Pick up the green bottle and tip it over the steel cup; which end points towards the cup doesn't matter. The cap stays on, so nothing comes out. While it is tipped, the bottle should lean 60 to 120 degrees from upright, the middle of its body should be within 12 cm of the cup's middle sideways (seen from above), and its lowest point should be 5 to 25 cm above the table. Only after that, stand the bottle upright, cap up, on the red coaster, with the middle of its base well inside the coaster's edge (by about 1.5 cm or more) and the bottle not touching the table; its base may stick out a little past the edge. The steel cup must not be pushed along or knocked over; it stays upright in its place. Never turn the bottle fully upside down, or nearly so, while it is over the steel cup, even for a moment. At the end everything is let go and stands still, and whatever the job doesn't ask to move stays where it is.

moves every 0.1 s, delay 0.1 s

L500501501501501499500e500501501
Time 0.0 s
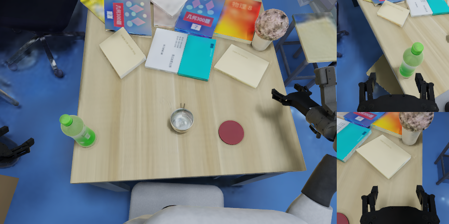C568 R594673343481555581597498523072e577670225 L402645296532558575592499461072e409616171

L499504503503502498500e499505502
L499510506506504495500e498509505
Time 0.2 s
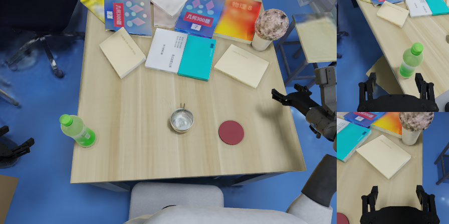C568 R594673343481555581597498523072e577670225 L402646296533557575592499460072e408616171

L500516508508505493500e497513507
L501524508509507492500e496516509
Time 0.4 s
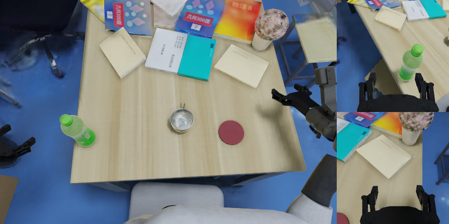C568 R594673343481555581597498523072e577670225 L402648297538551577590498457072e408618172

L504530507510508493500e495518511
L507536504510509493500e496519512
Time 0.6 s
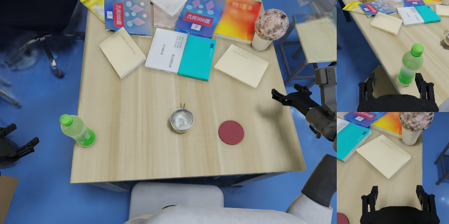C568 R594673343481555581597498523072e577670225 L402652299545544578587497452072e407621174

L512540500509509494500e496519513
L514542497507509495500e496517513
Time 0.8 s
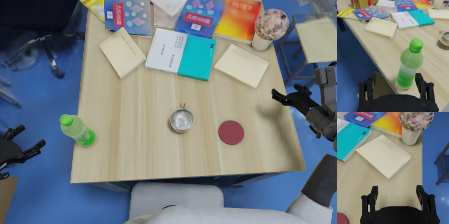C568 R594673343481555581597498523072e577670225 L404659299552536578584498446072e406625177

L517540494506509496500e496515513
L517536493505509498500e496513512
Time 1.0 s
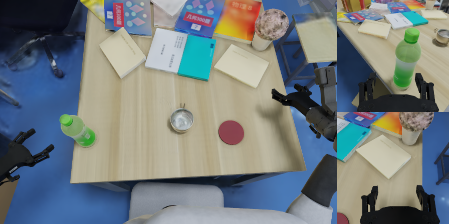C568 R594673343481555581597498523072e577670225 L407667298558530576580499440072e405628179

L515528493503507498500e497510509
L509517496502504499500e498506506
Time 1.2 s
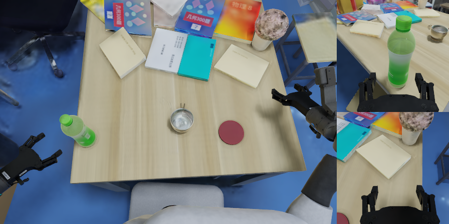C568 R594673343481555581597498523072e577670225 L411674297562527573576500435072e405630181

L504507499e499503503
L501502500
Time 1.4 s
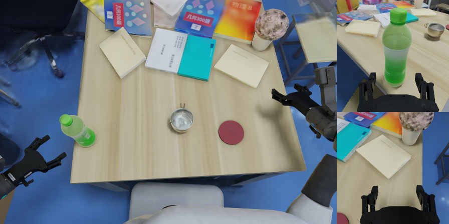C568 R594673343481555581597498523072e577670225 L412677296564526572575500434072e405631182

hold
hold
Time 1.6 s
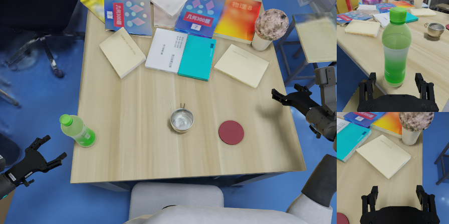C568 R594673343481555581597498523072e577670225 L412677296564526572575500434072e404632182

hold
L504502503
L507503507
L509502509
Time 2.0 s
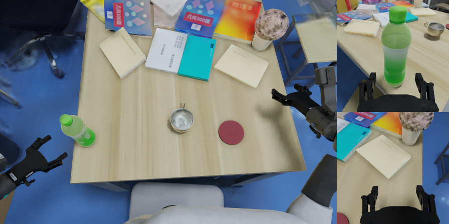C568 R594673343481555581597498523072e577670225 L413678297564526572575500433072e404632183

L510502509e492494505
L510502509e491493505
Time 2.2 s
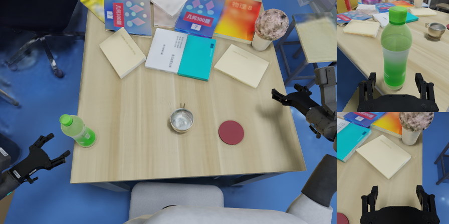C568 R594673343481555581597498523072e577670225 L415678299564526572575500434072e404632183

L511504507
L510504507
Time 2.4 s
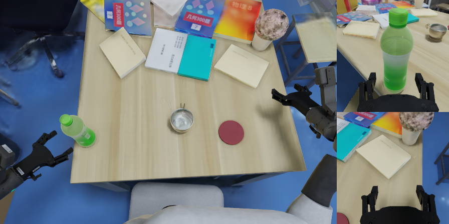C568 R594673343481555581597498523072e577670225 L417679301564526572575500434072e402631184

L510503509
L509502509
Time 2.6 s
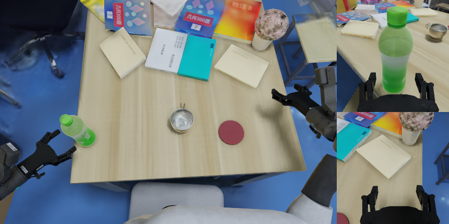C568 R594673343481555581597498523072e577670225 L418680302564526572575500433072e402631185

L509502510
L509502510
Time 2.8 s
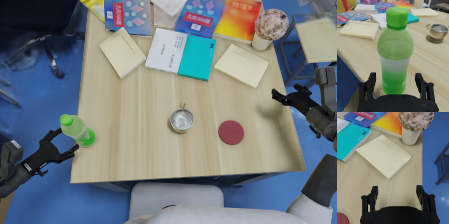C568 R594673343481555581597498523072e577670225 L420680304564526572575500433072e401632186

L509502510
L509503510
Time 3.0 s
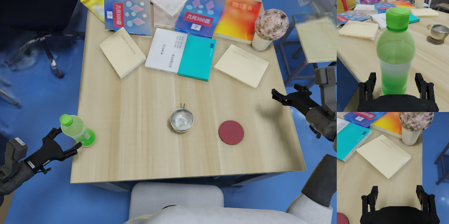C568 R594673343481555581597498523072e577670225 L422681306564526572575500433072e401633187

L509503510
L509502509
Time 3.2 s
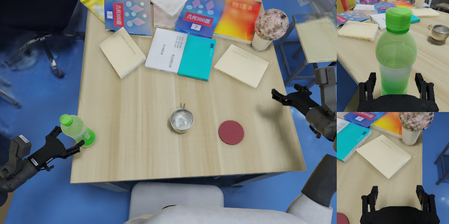C568 R594673343481555581597498523072e577670225 L423681308564526572575500433072e401634188

L509502509
L506501506500500500460
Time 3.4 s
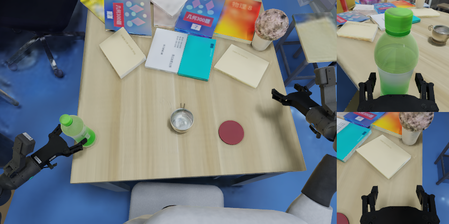C568 R594673343481555581597498523072e577670225 L425682309564526572575500433072e401635189

L502500503500500500460
L500499501500500500460
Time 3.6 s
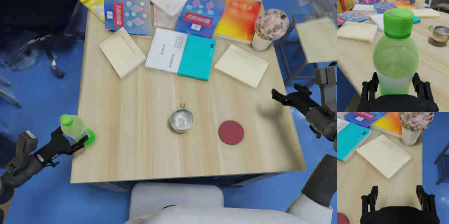C568 R594673343481555581597498523072e577670225 L426682310564526572575500433057e400635190

L500499501500500500460
L500500500500500500460
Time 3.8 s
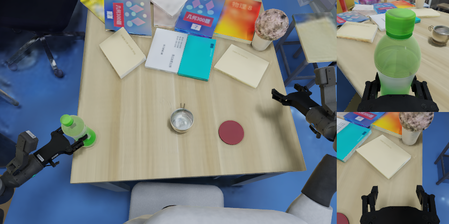C568 R594673343481555581597498523072e577670225 L426682310564526572574500433051e400635190

L500500500500500500460
hold
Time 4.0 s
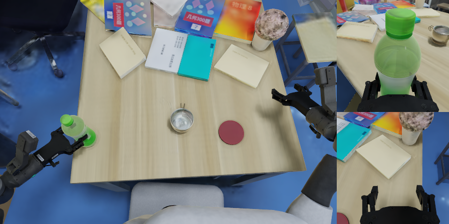C568 R594673343481555581597498523072e577670225 L426682310564526572574500433051e400635190

L500492500
L500484500
L506470503
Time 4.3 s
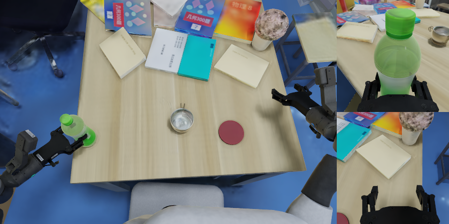C568 R594673343481555581597498523072e577670225 L426680310564526572575500433051e400634190

L513462505
L523458508
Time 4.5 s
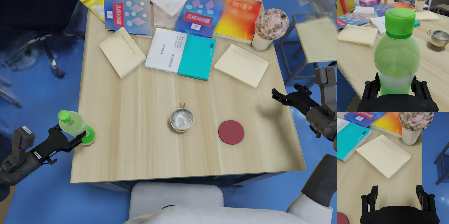C568 R594673343481555581597498523072e577670225 L428674311564526572575500434051e400633188

L528460510
L519476506
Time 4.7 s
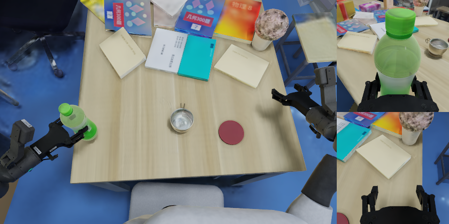C568 R594673343481555581597498523072e577670225 L432666313564526572575500434051e400631188

L508491501
hold
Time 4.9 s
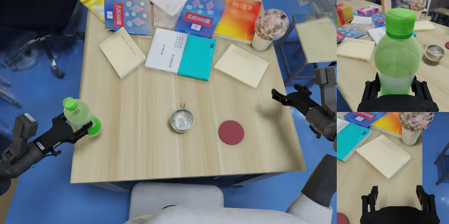C568 R594673343481555581597498523072e577670225 L436662314565526572574500433051e399631188

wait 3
L500501501e500501500
L504503504501500501490e500505504
L509507509503501503490e500510508
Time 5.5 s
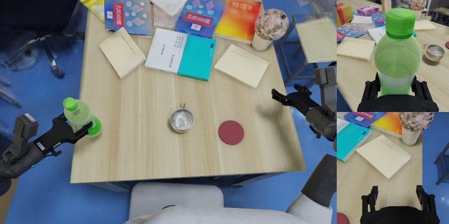C568 R594673343481555581597498523072e577670225 L436662314564526572574501433051e399631188

L516509514505503504490e499514514
L521510519506504505490e498517520
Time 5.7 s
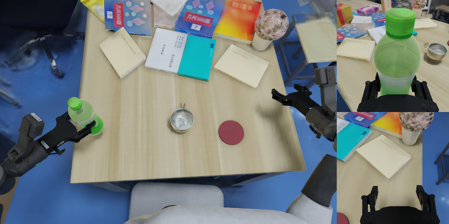C568 R594673343481555581597498523072e577670225 L438664316564527572574504433051e399633190

L527511523508505507490e498520524
L533509526510506509490e498521528
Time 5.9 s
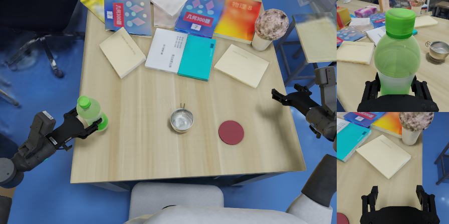C568 R594673343481555581597498523072e577670225 L442667320565527571571511431051e399636194

L538507528512507510490e498521533
L543504529514508511490e498519537
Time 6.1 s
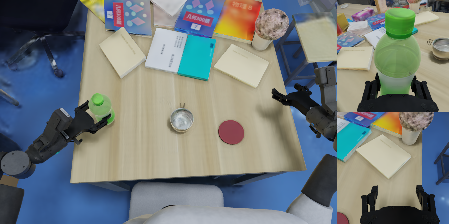C568 R594673343481555581597498523072e577670225 L449670325566526571567521429051e399641199

L547501529515509513490e498517540
L550497527517511514490e498514543
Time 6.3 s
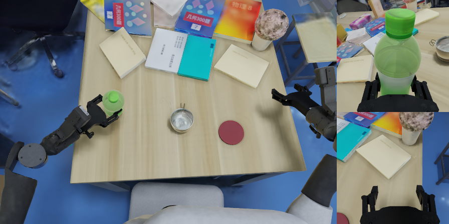C568 R594673343481555581597498523072e577670225 L457671331567526569561534428051e398644206

L552493525519512514490e498511545
L551492522520513515490e498507546
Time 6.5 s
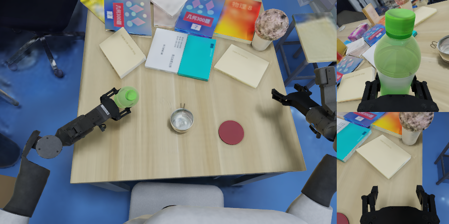C568 R594673343481555581597498523072e577670225 L467671336570525567551549429051e398647215

L551490518521514516490e498503545
L548490514522514516490e498499544
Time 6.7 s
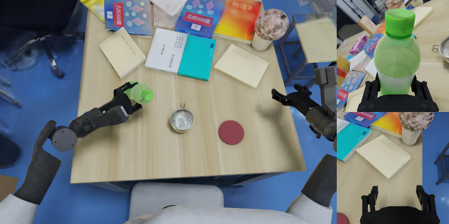C568 R594673343481555581597498523072e577670225 L477670340573523564538564434051e398648223

L545490510522514515490e498495542
L540492506521513515490e498492539
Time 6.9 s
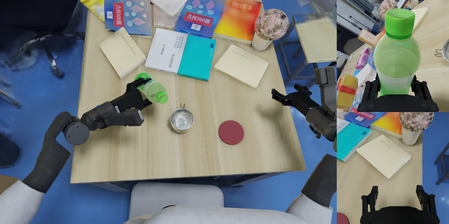C568 R594673343481555581597498523072e577670225 L487668343576522561524578442051e397648232

L535494503520513515490e498490535
L530496501518513514490e498488532
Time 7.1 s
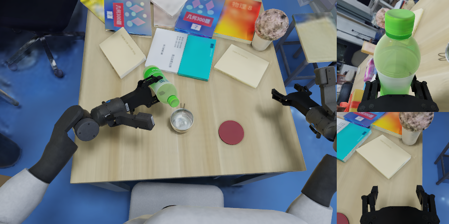C568 R594673343481555581597498523072e577670225 L494667343579522557510588453051e397646239

L523498500516511513490e498488527
L517499500514510511490e498488522
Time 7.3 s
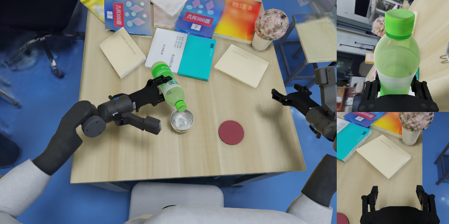C568 R594673343481555581597498523072e577670225 L500667343582523553497593464051e397644245

L513500499511508509490e499490518
L508500500508506506490e499492513
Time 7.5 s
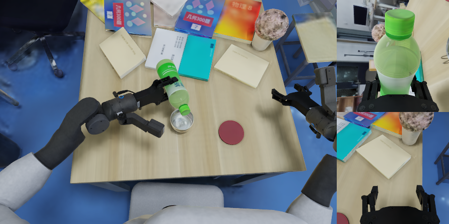C568 R594673343481555581597498523072e577670225 L503667343583525549488595473051e397642249

L504500500504504504490e499495507
Le500498503
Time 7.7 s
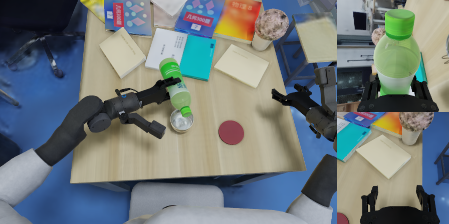C568 R594673343481555581597498523072e577670225 L505667343584525547483596478051e396641251

hold
hold
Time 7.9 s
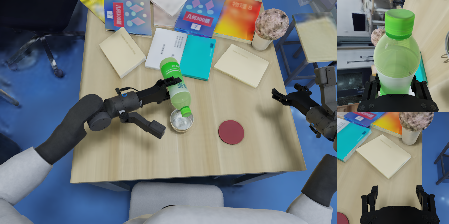C568 R594673343481555581597498523072e577670225 L505667343585526547482596478051e396640252

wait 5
L502499500500499499490e500501500
L506498499498499497490e502502501
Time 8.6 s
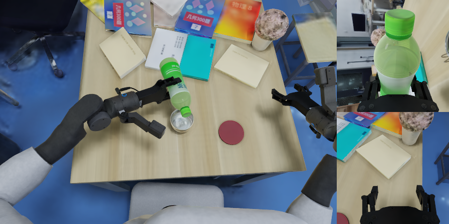C568 R594673343481555581597498523072e577670225 L505667343584526547482596479051e396640252

L512497496494500493490e504503504
L518497495490500491490e506503507
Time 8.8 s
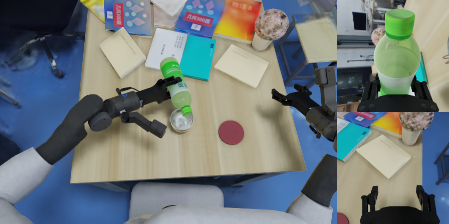C568 R594673343481555581597498523072e577670225 L506667343585525547485596476051e397641252

L522497496488499489490e508504510
L527497494485499488490e509504511
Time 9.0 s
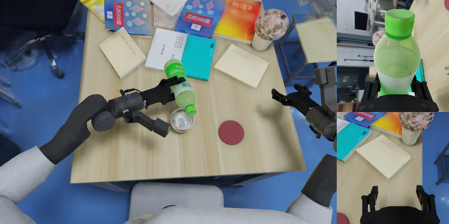C568 R594673343481555581597498523072e577670225 L510666342586522545492595469051e398641253

L530498493482499487490e511505513
L532499491481500487490e512504515
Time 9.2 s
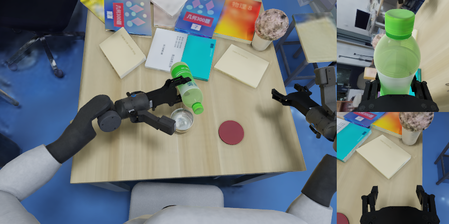C568 R594673343481555581597498523072e577670225 L515665341588519544501591458051e400642256

L534501489479500488490e513504516
L535503487477501488490e514503516
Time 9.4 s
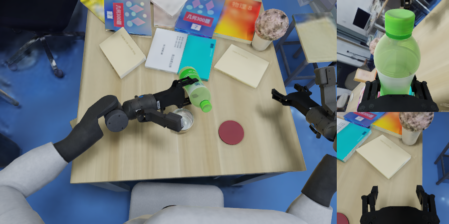C568 R594673343481555581597498523072e577670225 L521665339589517542510583445051e402643259

L537505484476502489490e515503517
L536509483475502491490e516502518
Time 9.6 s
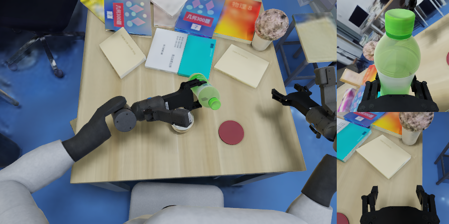C568 R594673343481555581597498523072e577670225 L528665337591516538517571431051e405643262

L536509480475502493490e516501518
L534511478476503495490e516499517
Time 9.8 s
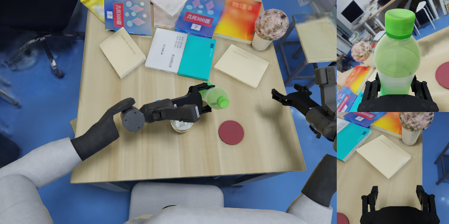C568 R594673343481555581597498523072e577670225 L535667334592517535520555419051e408644265

L533511476477504496490e515499516
L530513475477504497490e515498515
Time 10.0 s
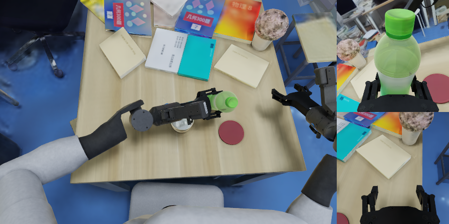C568 R594673343481555581597498523072e577670225 L542669329594519530521540411051e411644269

L526512475479504498490e514497514
L522512476482504500490e512497512
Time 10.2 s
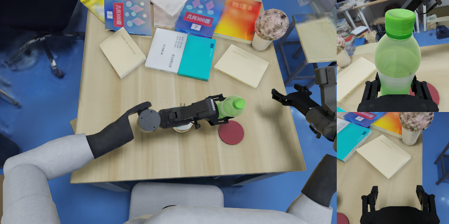C568 R594673343481555581597498523072e577670225 L548671324595521524519524405051e414643272

L519511478484503500490e511497511
L515509481487503500490e509498509
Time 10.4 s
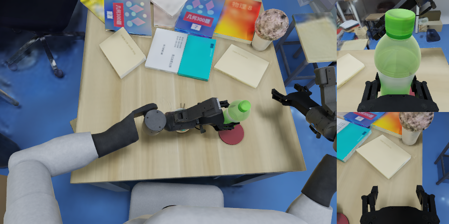C568 R594673343481555581597498523072e577670225 L552673320595523519517511402051e417643274

L511507486491502501490e507498506
L506504491495502501490e504499504
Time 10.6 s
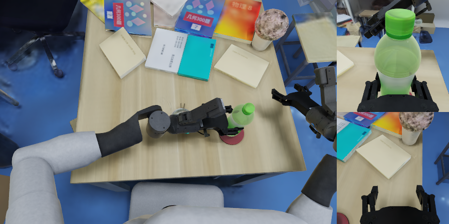C568 R594673343481555581597498523072e577670225 L555675317596525516515503401051e418642276

L503502496e502499502
L501501498
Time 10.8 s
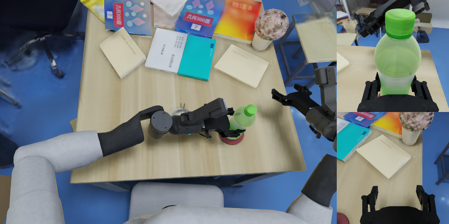C568 R594673343481555581597498523072e577670225 L556675315596526514514500401051e419642276

hold
L501500498
